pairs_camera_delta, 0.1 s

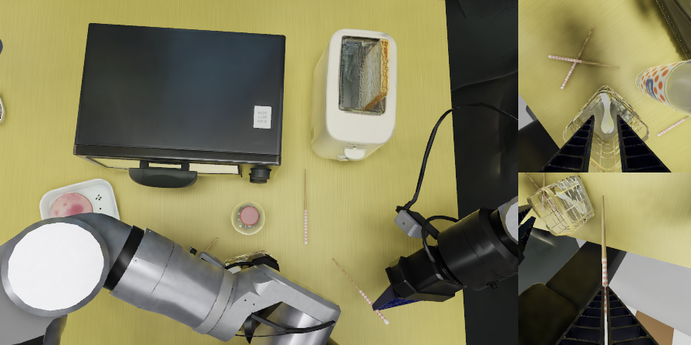R 193 215 655, -54 52 66, 83 21 51, 5. L -39 185 722, -32 -4 95, 54 -83 15, 31. Camera 872, 4 -15 -99

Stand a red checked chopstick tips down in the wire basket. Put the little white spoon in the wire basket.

R: position x=-7 y=-1 z=-1 rotation rx=-0.4 ry=+0.0 rz=+0.0 grip=-5 | L: position x=-12 y=-6 z=-2 rotation rx=-0.1 ry=+1.0 rz=+3.3 grip=+1
